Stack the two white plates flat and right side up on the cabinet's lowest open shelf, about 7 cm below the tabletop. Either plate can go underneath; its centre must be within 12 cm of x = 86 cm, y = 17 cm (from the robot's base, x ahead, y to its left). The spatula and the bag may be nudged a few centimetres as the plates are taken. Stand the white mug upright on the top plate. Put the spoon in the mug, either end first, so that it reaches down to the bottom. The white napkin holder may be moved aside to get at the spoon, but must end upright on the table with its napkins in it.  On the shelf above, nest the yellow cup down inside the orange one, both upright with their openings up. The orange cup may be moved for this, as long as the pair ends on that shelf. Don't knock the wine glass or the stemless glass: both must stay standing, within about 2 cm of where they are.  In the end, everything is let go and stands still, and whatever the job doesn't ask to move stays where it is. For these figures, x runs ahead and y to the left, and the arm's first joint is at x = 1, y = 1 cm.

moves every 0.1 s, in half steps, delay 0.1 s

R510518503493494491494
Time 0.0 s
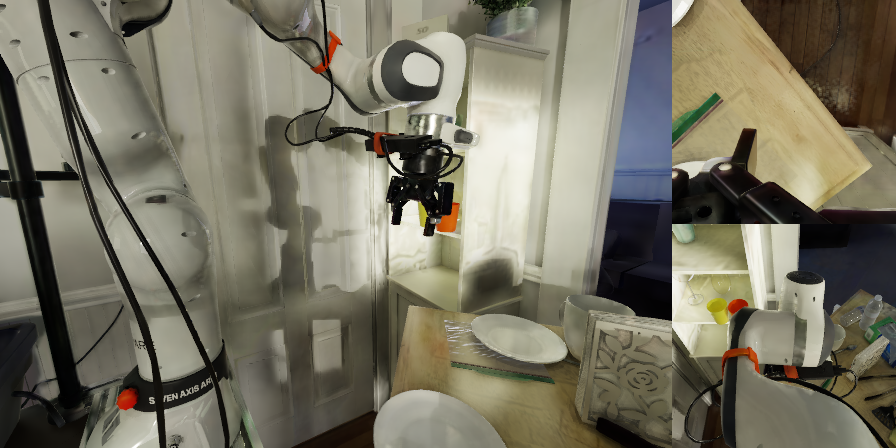C511 R536534385485599499452494587089e439436340

R522538504486486480494
R537564508477476467487
R545586511470470459492
R547596513467468452485
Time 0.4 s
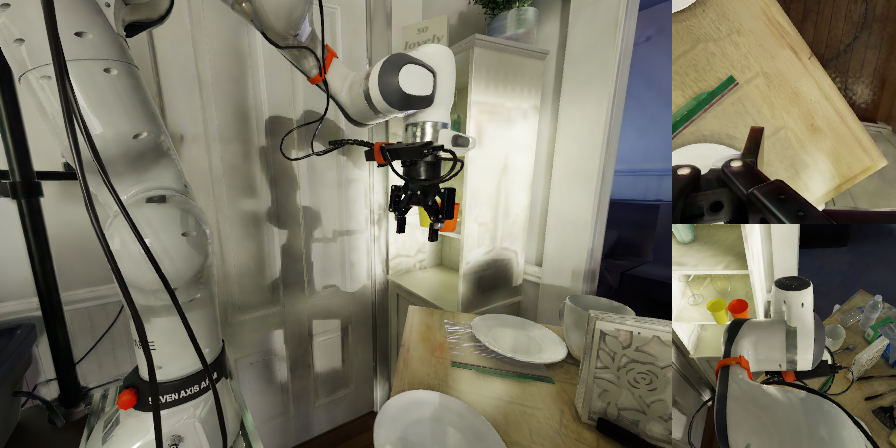C511 R541540386497599489443507582074e440436342

R549600515465466450491
R549600515465464448484
R551598516467464450491
R553598514469464450485
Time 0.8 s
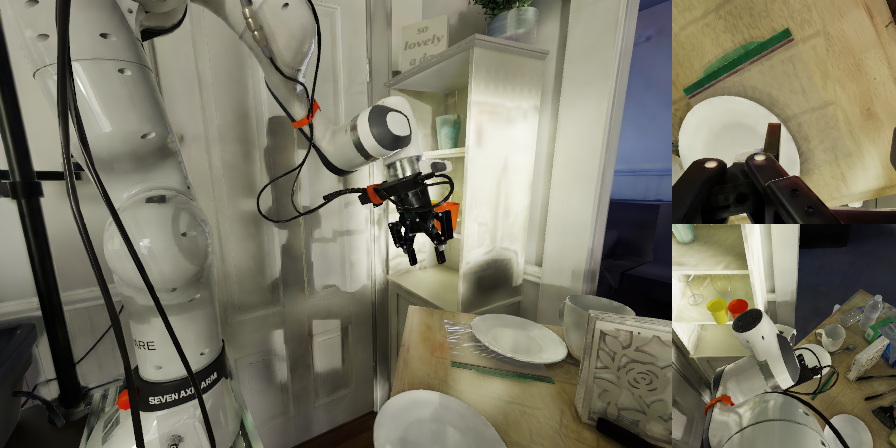C511 R548553388523594474436535568060e444436347

R553598514469466450492
R555600516471466453485
R556600522473466453491
R557600526473464455484
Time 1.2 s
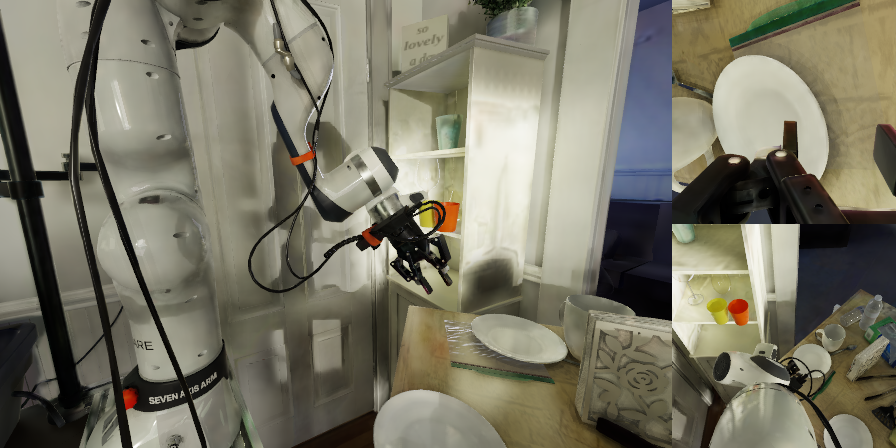C511 R556569389555575464439566543040e457439355

R561596529473466453491
R561582527475472457488
R557572532478474461495
R541546531487482472500
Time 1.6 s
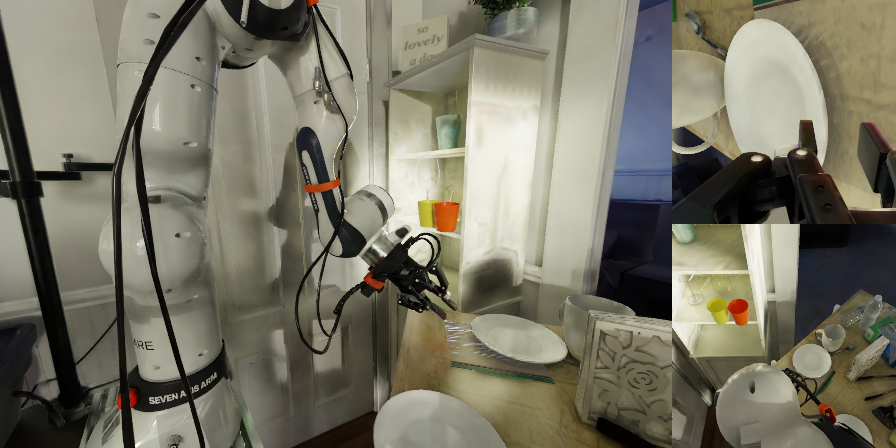C511 R562581389573559465447581525028e469444363

R529522525494490483500
R520502518499496490500
R515490514501498492500
R511486511501498492500
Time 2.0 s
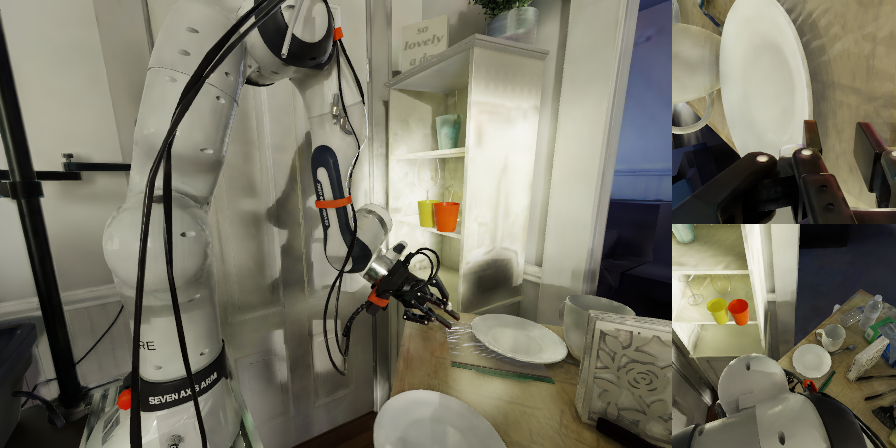C511 R565587392578553466451585519026e476449369

R507488509501498492500
R503492506501498494500
R502496504
hold
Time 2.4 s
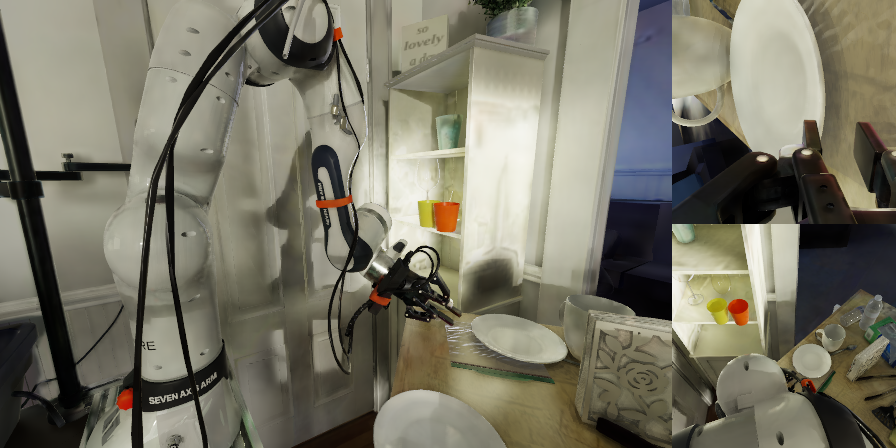C511 R566585393580550467454587519026e476449369

hold
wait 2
R509510495
R521518490
R532524485
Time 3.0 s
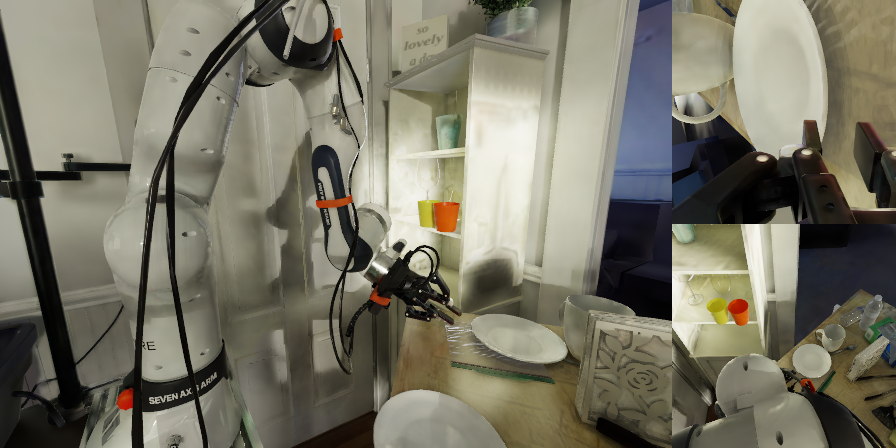C511 R566585393581550468454587519026e477450369

R540528482
R538526482
R536522484
R534518488
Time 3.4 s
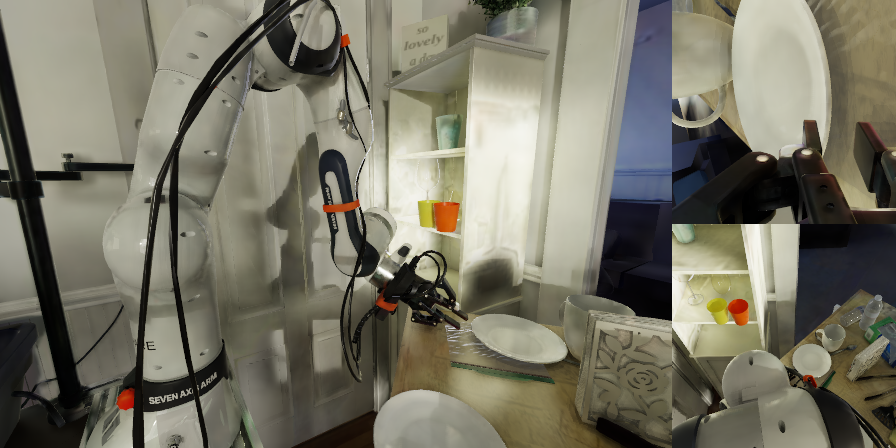C511 R570587391581549468455587518026e479451370

R532514487
R525512491
R523512488
R521512488
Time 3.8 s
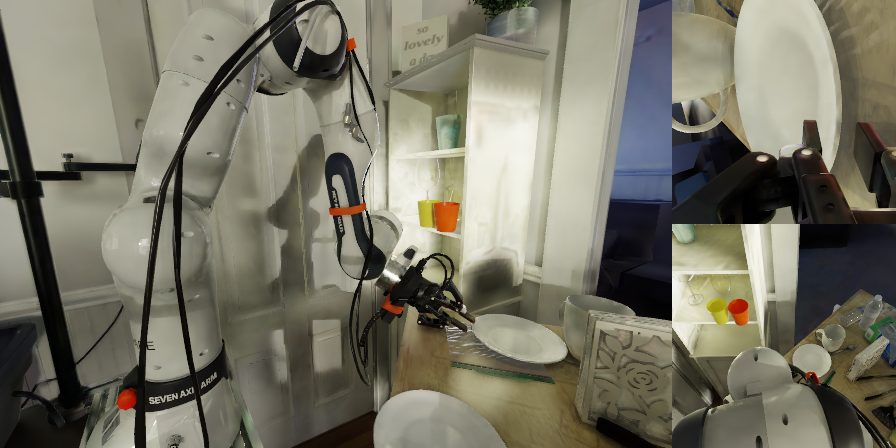C511 R573588391581548467456588518026e481453370

R524510486
R521510488
R515512492501500506500
R511512493503500506500
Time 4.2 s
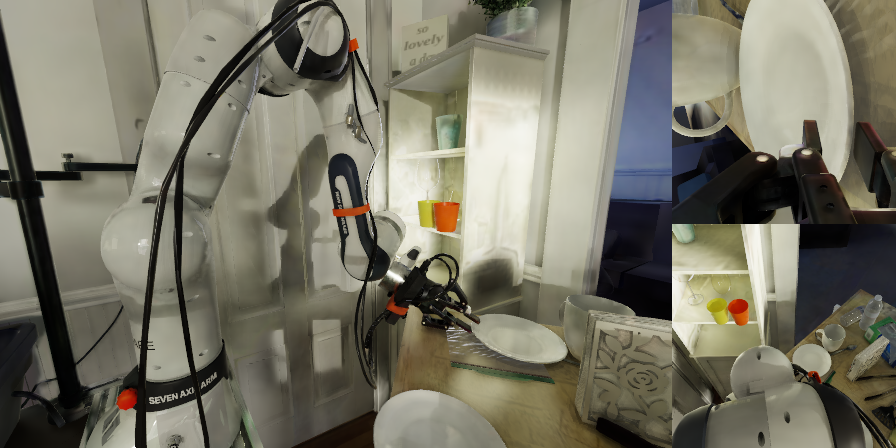C511 R576588389582547467456588518026e482453370

R509512495503500506500
R507512495503500506500
R507512495503500506500
R507510495501500506500
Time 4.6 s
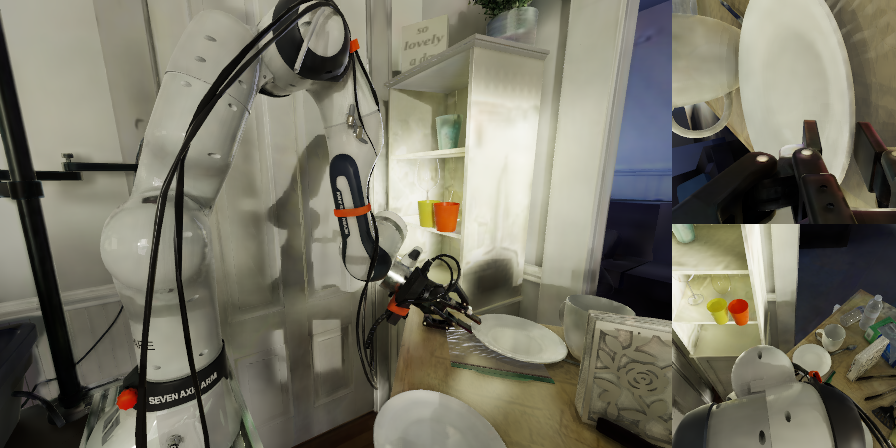C511 R576588389581548467456588518026e483454370

R504508496
R502504500
hold
hold
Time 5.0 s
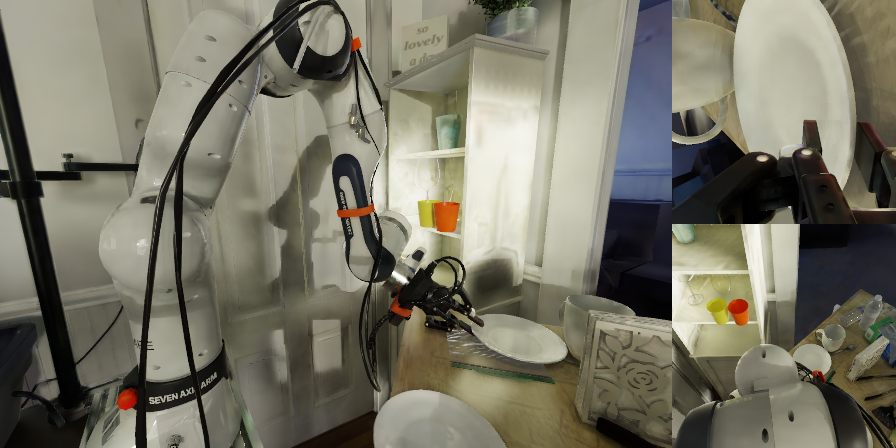C511 R577589389580549467455587520026e483454369

hold
R498504502500500502474
R498504502500500502474
R498502500500500500476
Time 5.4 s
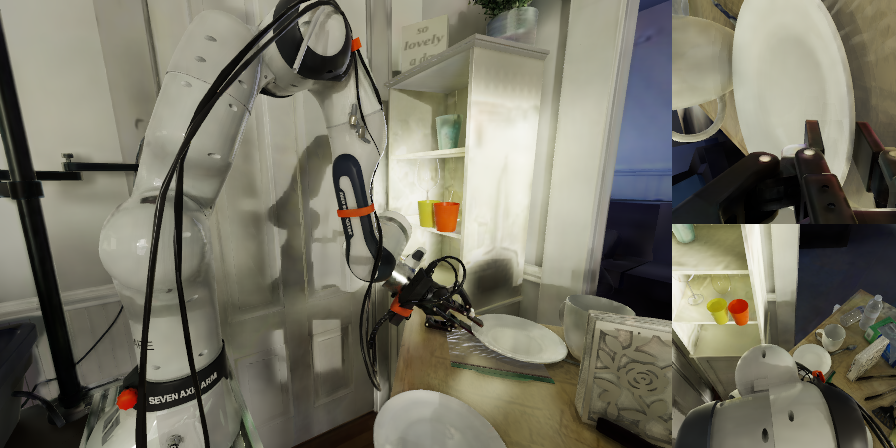C511 R577590389580550468453586519014e483454369

R500498498500500500486
R502494498
R502494498
R483484506
R462474514
R431452541498494496496
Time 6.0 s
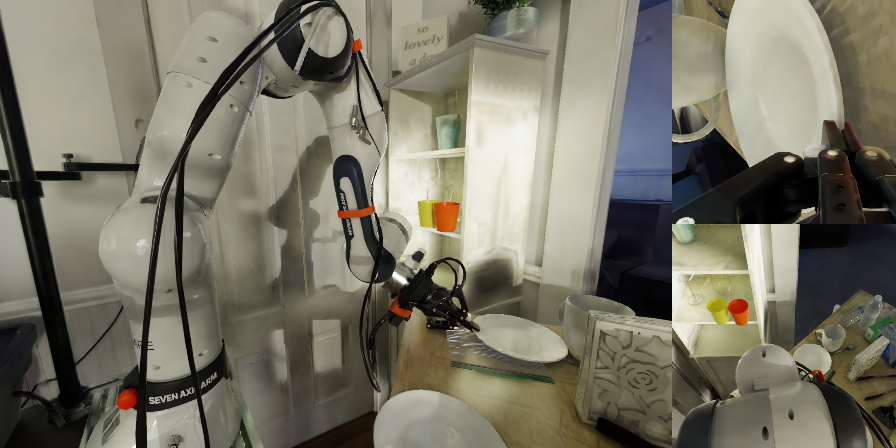C511 R576590389580551468453586519004e482453370

R398432563497488494496
R380434602497482494496
R376438625497480492496
R386448638495478489496
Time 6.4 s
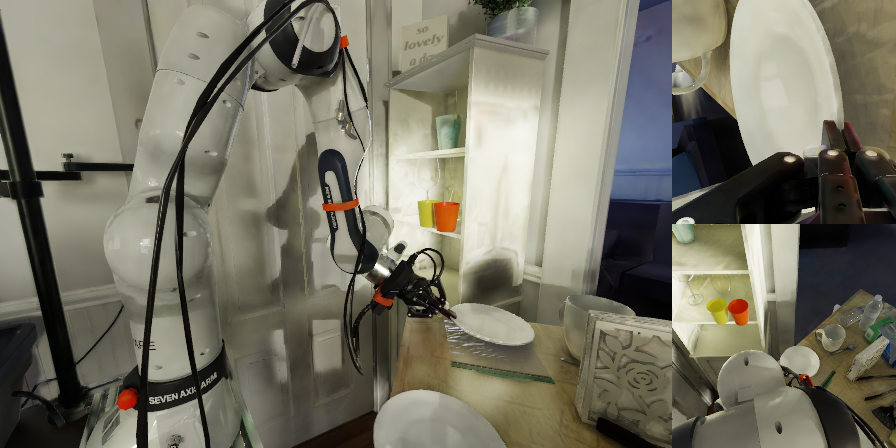C511 R563587405582552476450585516004e477451372

R396460643495478489496
R404472644495478489496
R412478645495480489496
R421484652497480492496
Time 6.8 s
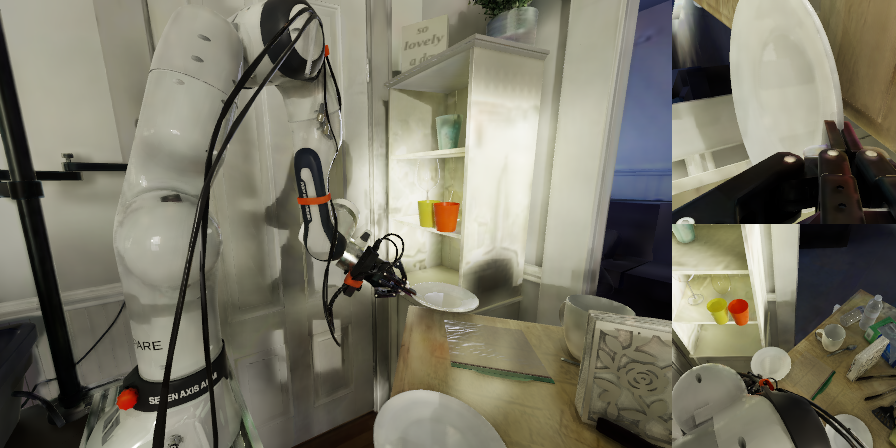C511 R547584428585551488450586508004e471450377

R426494659497480492496
R458508664497480494496
R490522668497480494496
R548540652497484494496
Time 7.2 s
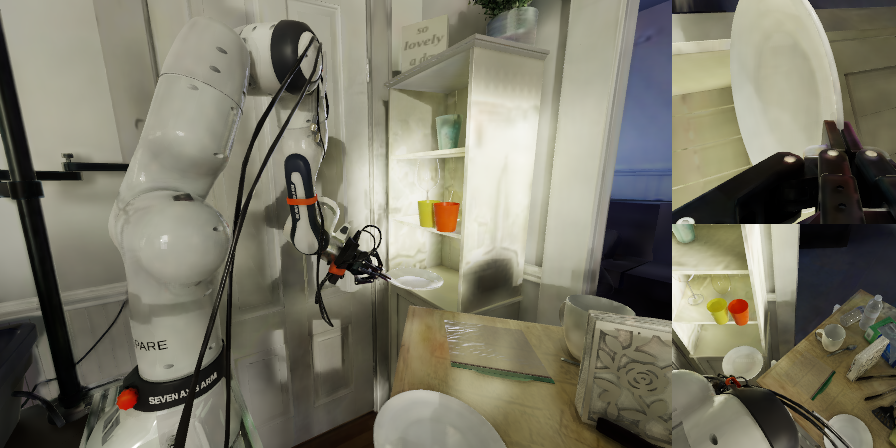C511 R538584450586550499450586502004e470454383

R595554639497486492496
R633564625497488492496
R652574615497488494496
R655576612498488498496
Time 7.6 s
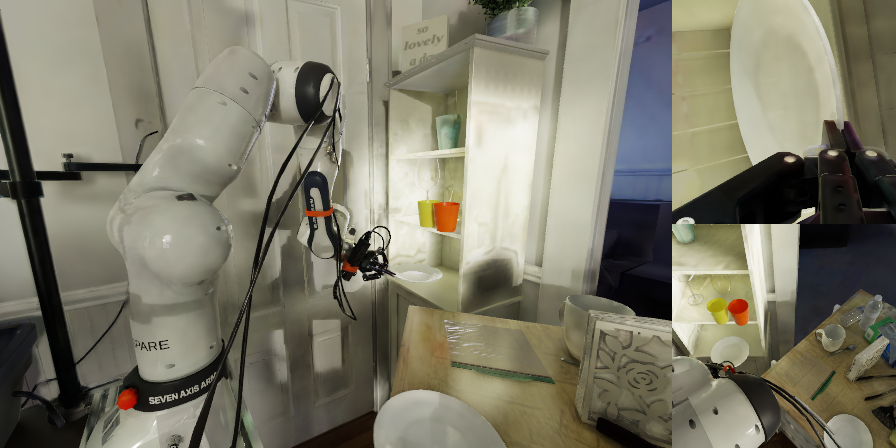C511 R552591471587548506452588497004e479467393

R651572609500488498496
R621568592500490498496
R592566577502492496496
R552560556502494496496
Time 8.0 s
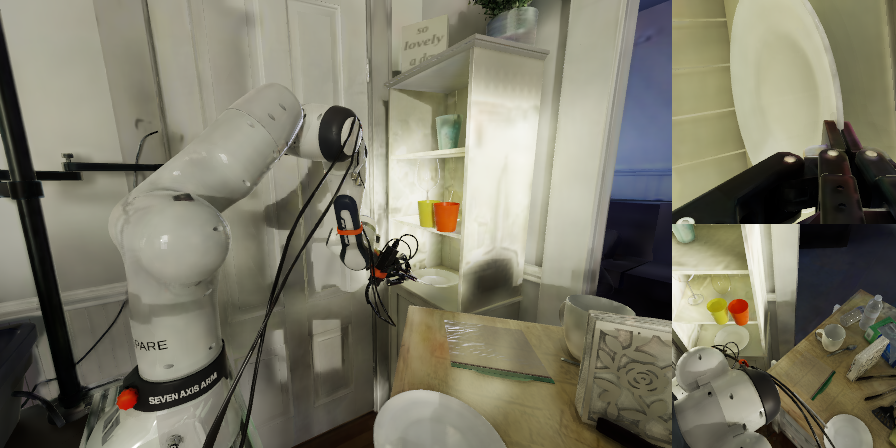C511 R570600481587549509451587494004e488482398

R526554541
R511532529
R503512525
R500498520
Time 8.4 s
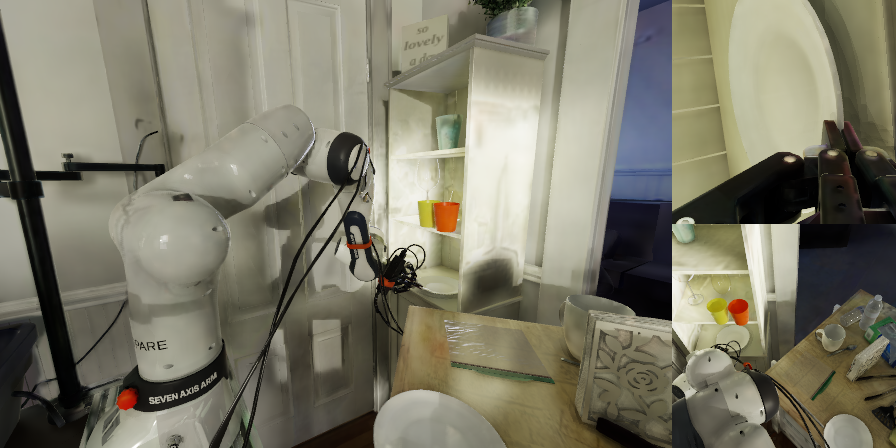C511 R575609485587549511452587493004e491492401

R496496516
R494496515
R494496513
R495496511
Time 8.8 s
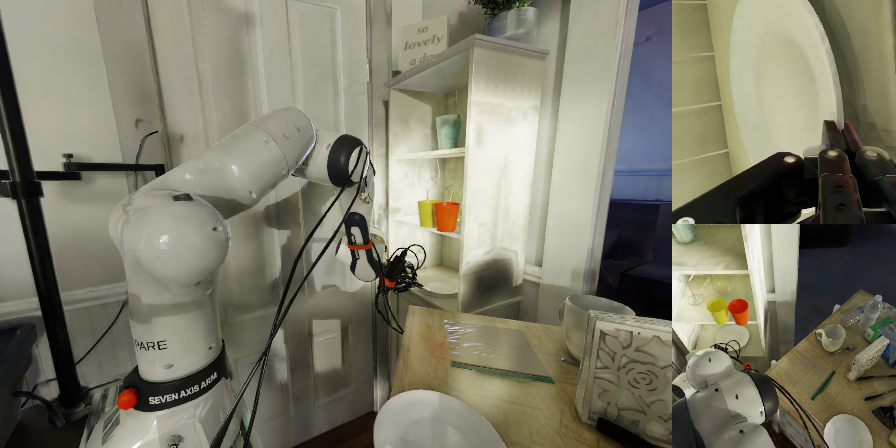C511 R575609486587548511452587494004e491493401

R497496508
R500496502
R504496498
R504496496
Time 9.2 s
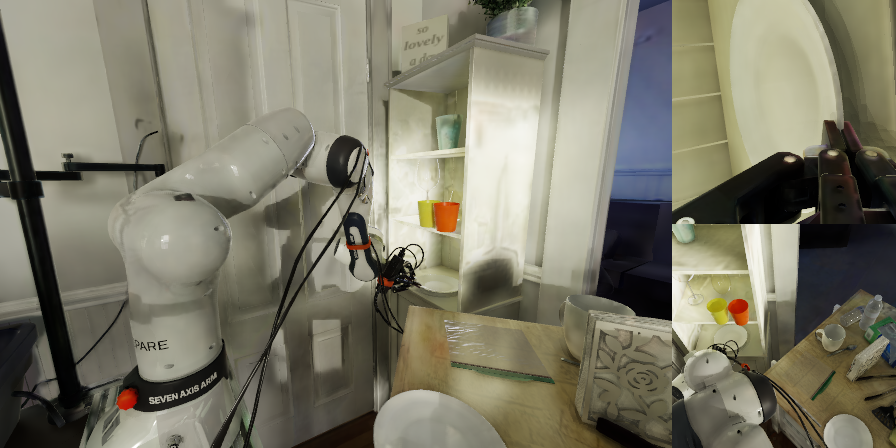C511 R574608488587548512453588493004e491493402

R502498498
hold
hold
hold
R490490497500502500522
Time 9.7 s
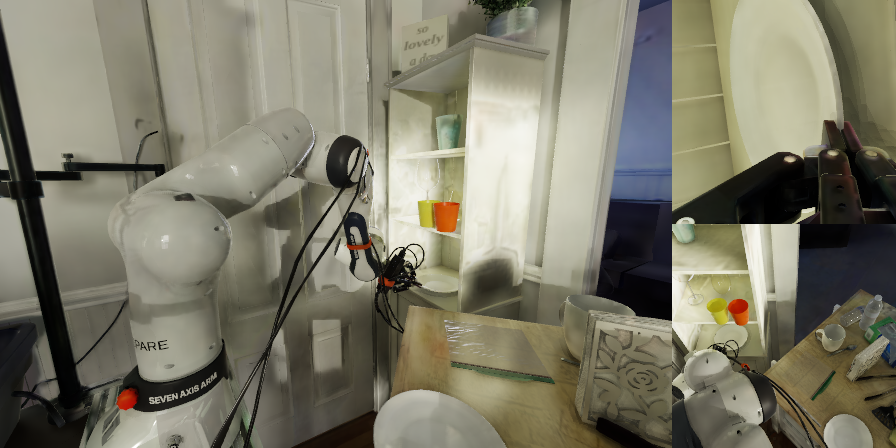C511 R575608488587548512453588493004e490493402

R480482496500500500522
R457464485500504500521
R435446473500510500512
R401418445500520500500
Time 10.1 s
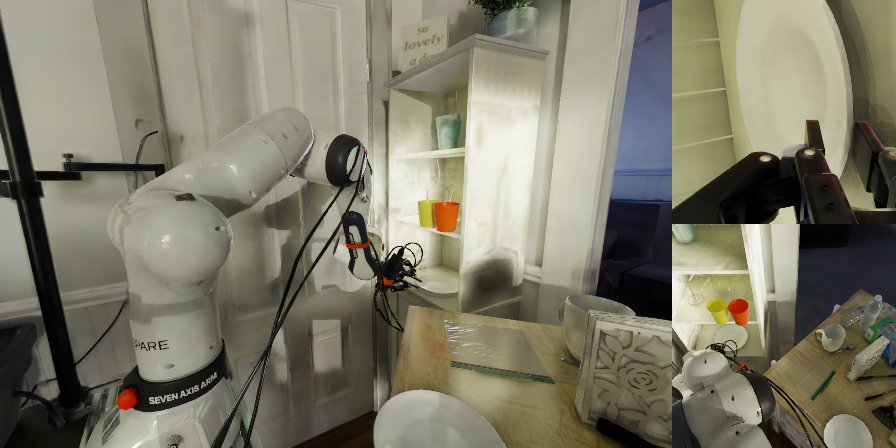C511 R573606489587547513454588494025e489491402

R376398420498530502500
R362388386498538504500
R358388360496542504500
R377410323496546504500
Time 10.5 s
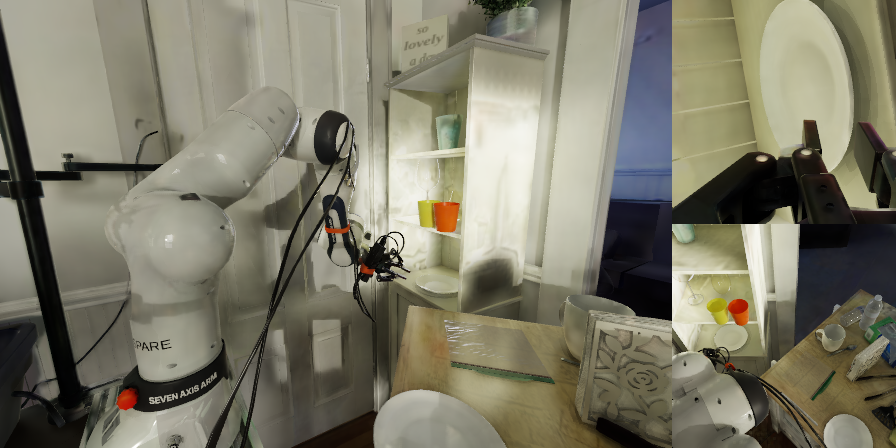C511 R560594484589546502454589501026e482479401

R393434299496548504500
R416462279496550504500
R428480273495550506500
R434488273497550506500
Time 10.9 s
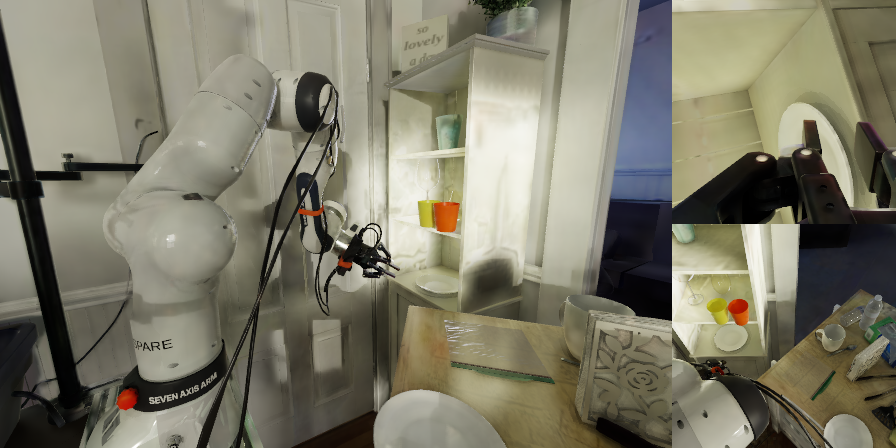C511 R546585457586546479456589513026e474464394

R438492276497550506500
R440490278497552506500
R439488282497552506500
R437488284499552506500
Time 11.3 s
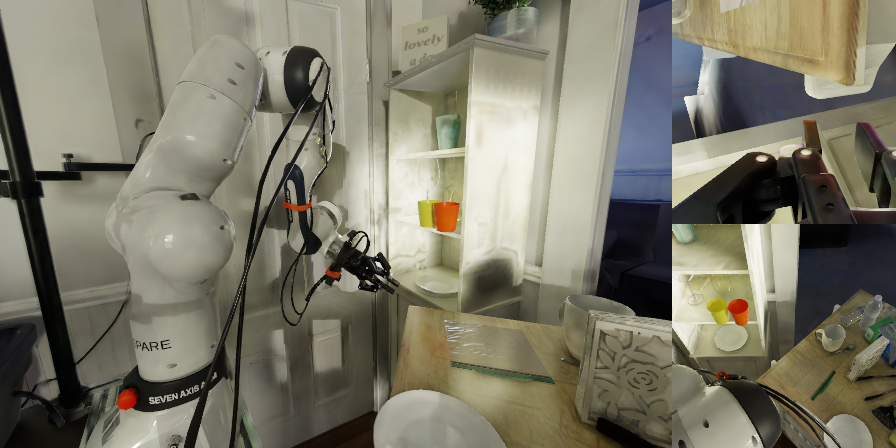C511 R540586432579547461459588523026e471457388

R437486286500550504500
R437486288500550504500
R435486288500550504500
R434486292499550506500
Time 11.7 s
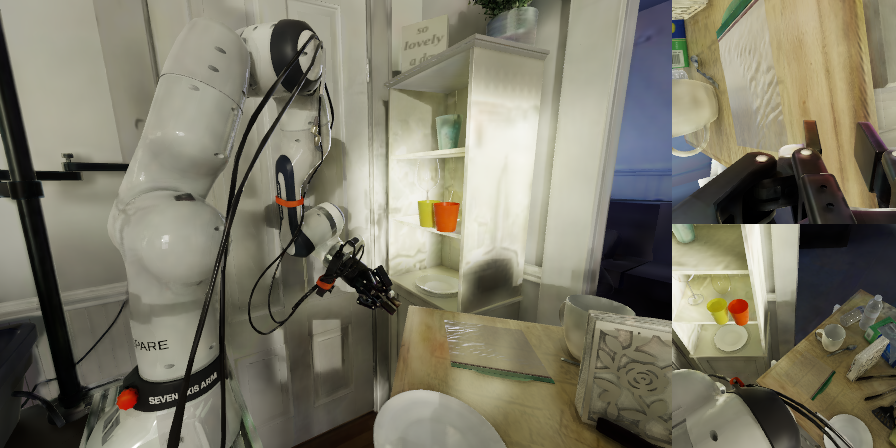C511 R534586400565547441466588534026e469451380

R432488293501550506500
R432490297503550506500
R431494303505550509500
R435496326507546509500
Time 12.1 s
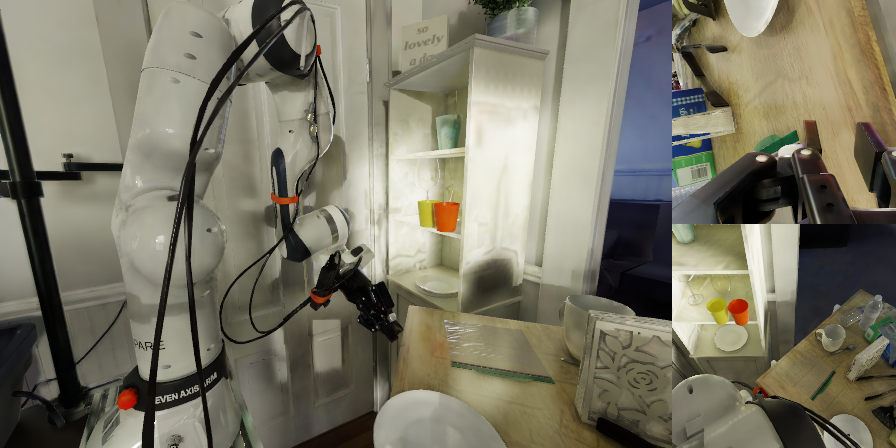C511 R528585374551546427475589539026e468448374

R438498348507540509500
R450498402507528507500
R458498445505516507500
R464498476506510505500
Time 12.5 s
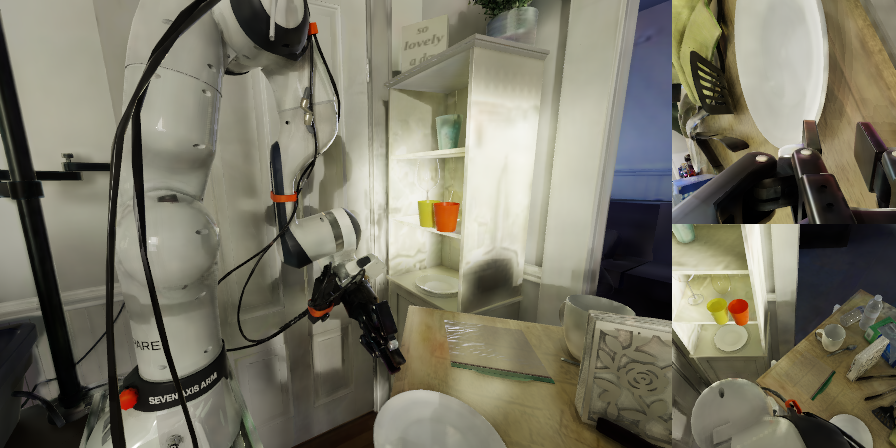C511 R524585353537547420482588543026e467445367

R469498491505506507500
R471500493505506507500
R471500493505504507500
R477498491503502506500
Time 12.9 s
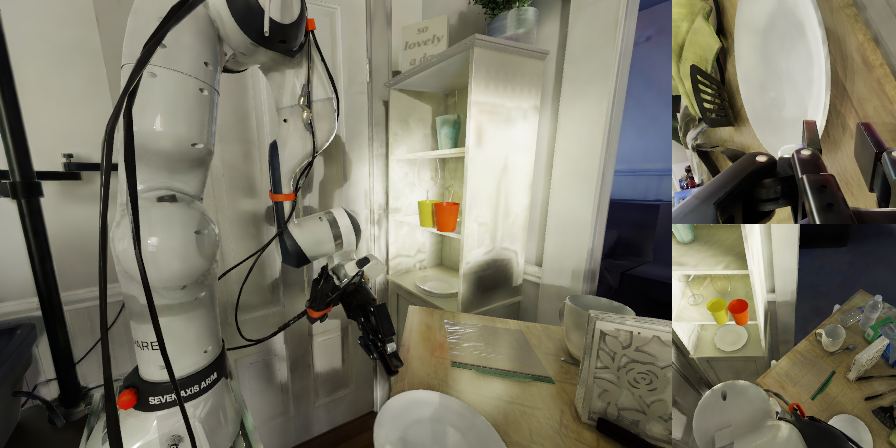C511 R522585353535548420482588545026e466444366

R485496494
R492496497
hold
hold
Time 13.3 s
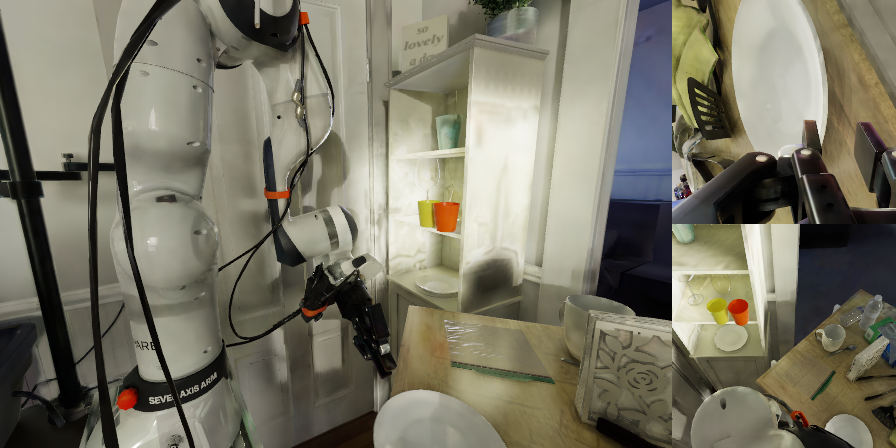C511 R520585352534550420481587546026e464443365

hold
R502504500
R502504500
R502504502
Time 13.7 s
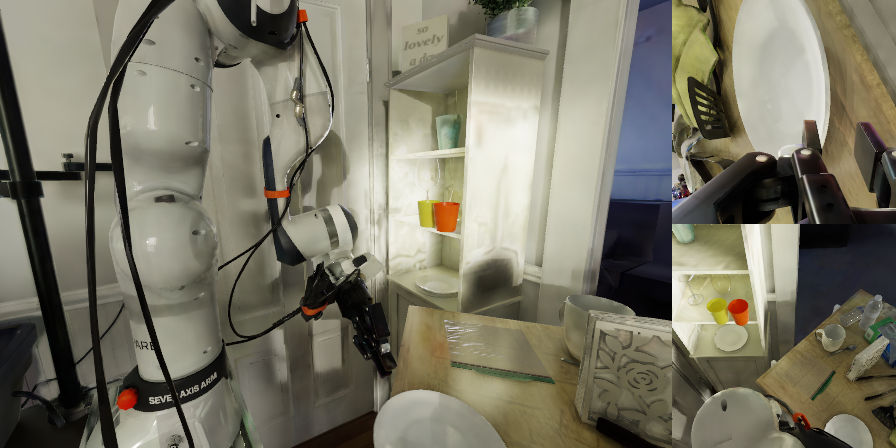C511 R520584352534550420480586546026e464443364

R507512491
R510520479
R515526470
R520530464
R520528468
R519524470
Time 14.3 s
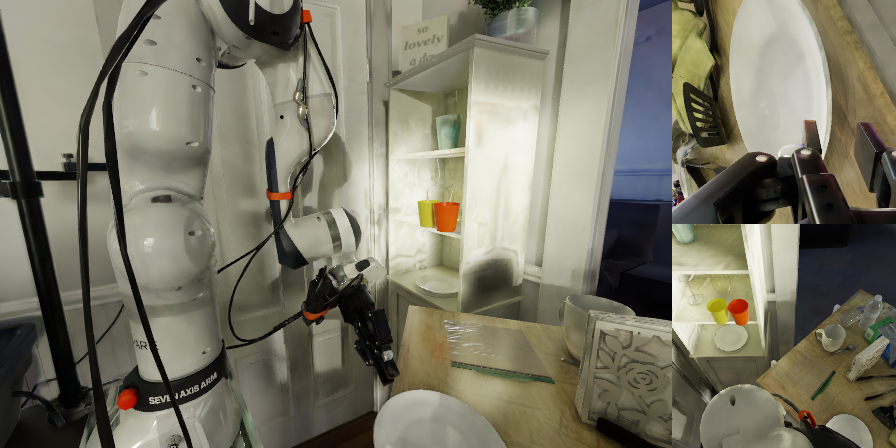C511 R521587348532551420479586546026e466443364

R519518474
R519516476499498494500
R516512482501498494500
R516512482501498494500
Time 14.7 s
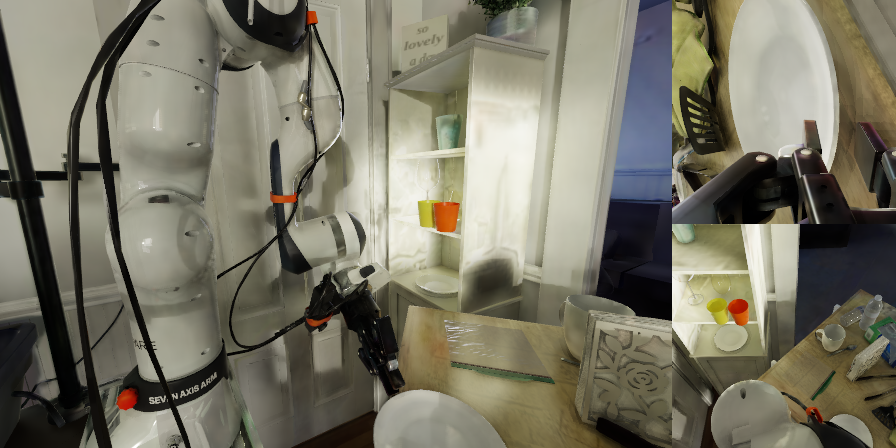C511 R522588345532551420478586546026e468444364

R516510480501498494500
R517510478501498494500
R514510479501500494500
R512510485501500494500
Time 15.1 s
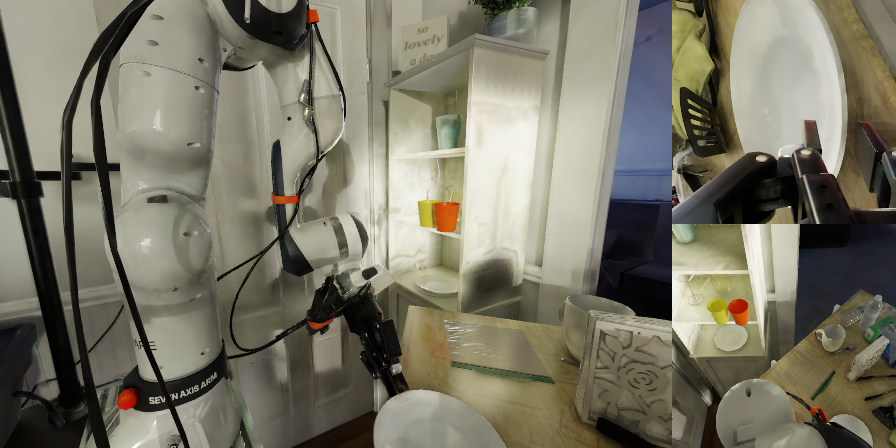C511 R523588343532551420478586546026e468444363

R511510489501498494500
R511508493501498494500
R511508493501498494500
R507508495
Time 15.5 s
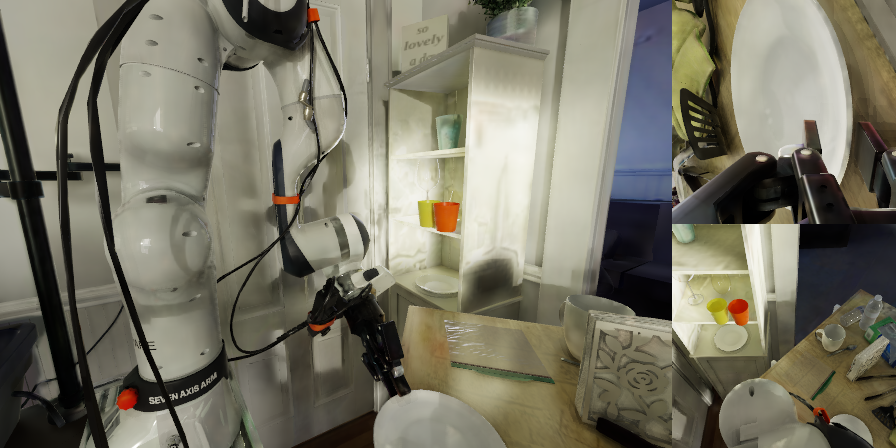C511 R524589342532551420479586546026e469444363

R504506496
R502504500
R500504502
R500504502
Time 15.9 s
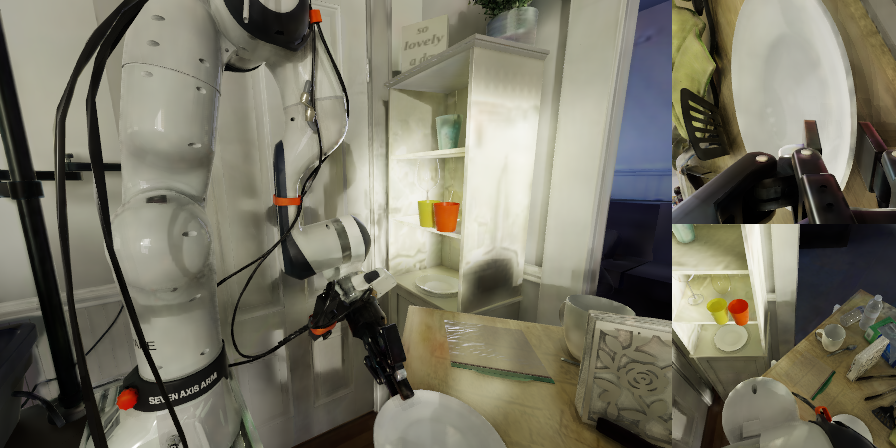C511 R524589342533550420480586546026e469444363

R500504502
R500504502498500500474
R498504504498500500474
R500504504498500500476
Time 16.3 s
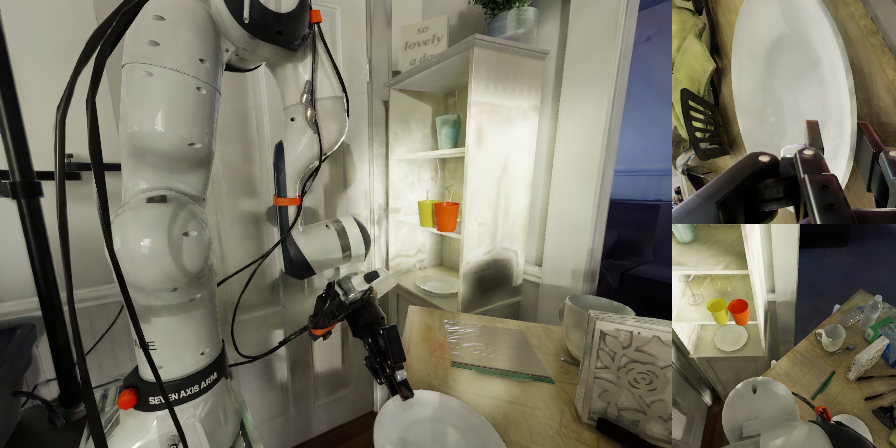C511 R524589341533550420481586546014e469444364

R502500504500498500486
R506496505
R506494505
R498484522
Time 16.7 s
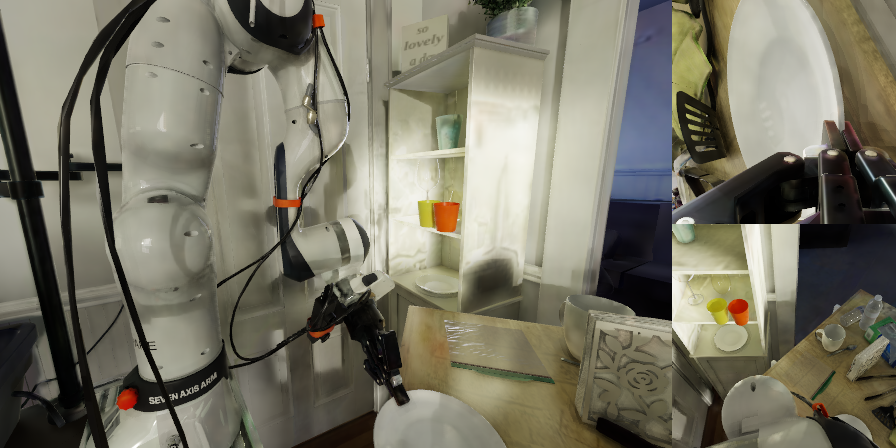C511 R524590341533550420480587546004e470445364

R490474539
R480454576498494498496
R468436605494488497496
R477434640492476499496
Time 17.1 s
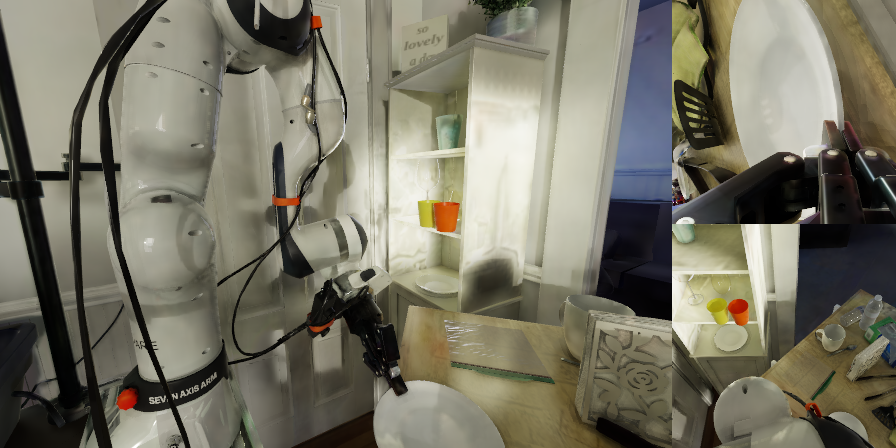C511 R523589348535551421481586547004e468445366

R486438659490468499496
R500452667490462499496
R508466666490460501496
R512478666490460501496
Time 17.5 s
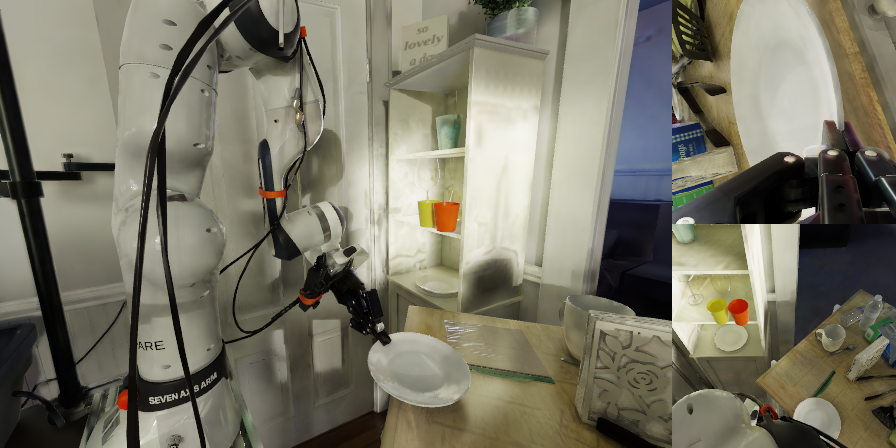C511 R522584374551550430474586543004e462444370

R516488667490460501496
R524492670488458501496
R525494672488456499496
R527494674488456499496
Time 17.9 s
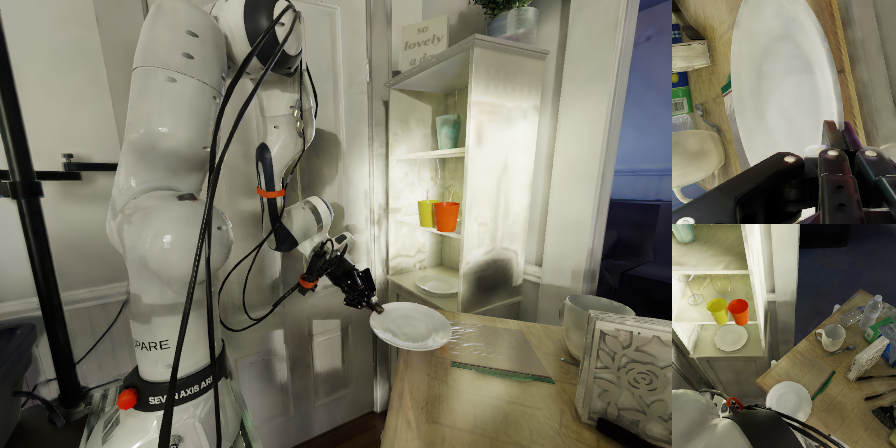C511 R524583400565551443464586536004e462447377

R527494676488456497496
R527494678488456497496
R525492680490456497496
R530496680490456497496
